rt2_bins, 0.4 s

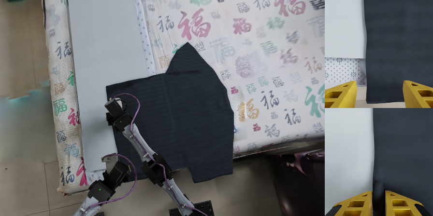R 546 21 30, 31 40 -86, 2 -91 -42, 9. L 274 11 95, 31 -15 -94, 5 -98 17, 44. Camera 285 -187 1200, 21 -5 -98, -20 -98 1

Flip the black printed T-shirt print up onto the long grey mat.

0 149 126 131 170 129 124 255 138 134 131 138 119 129 131
